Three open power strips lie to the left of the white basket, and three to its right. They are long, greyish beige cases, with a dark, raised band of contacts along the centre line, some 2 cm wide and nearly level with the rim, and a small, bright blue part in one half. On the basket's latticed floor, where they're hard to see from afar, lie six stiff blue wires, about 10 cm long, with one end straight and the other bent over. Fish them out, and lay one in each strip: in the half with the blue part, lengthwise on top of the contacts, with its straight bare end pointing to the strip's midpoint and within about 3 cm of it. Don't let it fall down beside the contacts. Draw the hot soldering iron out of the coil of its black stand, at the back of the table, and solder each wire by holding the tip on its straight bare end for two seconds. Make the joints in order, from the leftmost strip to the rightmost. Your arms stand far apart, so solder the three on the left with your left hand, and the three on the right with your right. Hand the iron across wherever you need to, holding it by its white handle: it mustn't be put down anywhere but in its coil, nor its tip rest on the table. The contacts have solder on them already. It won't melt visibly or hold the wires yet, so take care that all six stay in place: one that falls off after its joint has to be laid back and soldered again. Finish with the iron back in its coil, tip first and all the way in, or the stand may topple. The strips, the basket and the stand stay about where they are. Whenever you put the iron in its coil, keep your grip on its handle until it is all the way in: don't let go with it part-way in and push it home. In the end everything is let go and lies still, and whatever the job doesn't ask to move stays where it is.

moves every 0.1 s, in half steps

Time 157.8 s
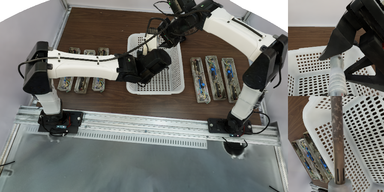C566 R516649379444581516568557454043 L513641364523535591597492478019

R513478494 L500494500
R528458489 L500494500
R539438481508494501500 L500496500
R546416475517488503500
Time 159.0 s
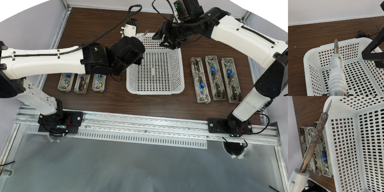C566 R514644376436573523573567487043 L492633362528545585595500468019

R468488504541472511500 L399504484483522530490
R466488504541472511500 L397502482483522530490
R466490502540472509500 L397504482483522530490
R466490502540472509500 L397506480483524530490
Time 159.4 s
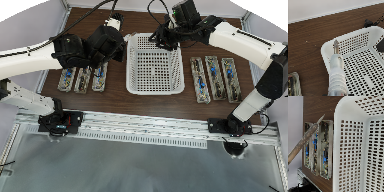C566 R510646377431568526571570505043 L478629361530553579592506461019

R466488502543472511500 L399510480483524531490
R466492502541472511500 L400512478483526531490
R466492502540472509500 L402510475483526531490
R464490501541470511500 L402508475483526530490
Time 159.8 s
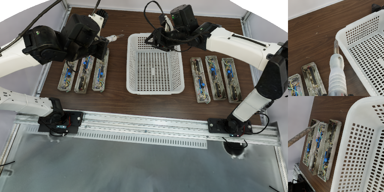C566 R506647377426562527567570523043 L462627360529561573588514454019

R464492501540470509500 L406504474483526528490
R465504500540472507500 L407498478482528526490
R464508501540472507500 L409494480482530524490
R464514501538472505500 L411496480482530524490
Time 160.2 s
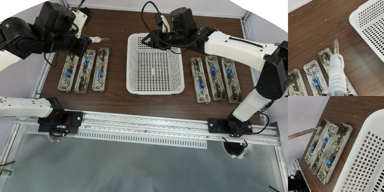C566 R502646377421555528562568540043 L448626359526569567584519448019

R462520501536472506500 L415504481482534524490
R462526503535472504500 L420510484482536522490
R464528501535472504500 L421514488481538520490
R463528499535472504500 L425516489481540518490
